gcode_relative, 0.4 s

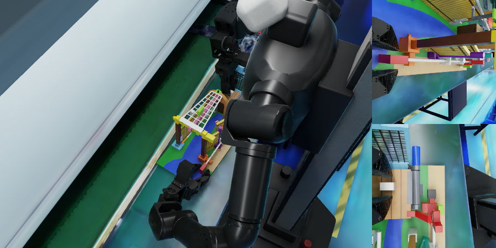R 208 -195 101, -24 3 -97, 13 99 0, 28. L 164 145 40, -11 -87 -48, -99 12 0, 28. Camera -68 731 1265, 26 -50 -83, -89 -46 0

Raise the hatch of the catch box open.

T1 G91 G1 X-0.1 Y1.2 Z0.3 A0.1 B-0.1 C0.1 S12.2
T2 G91 G1 X-0.3 Y-0.8 Z-0.2 A0.0 B0.0 C-0.2 S13.6
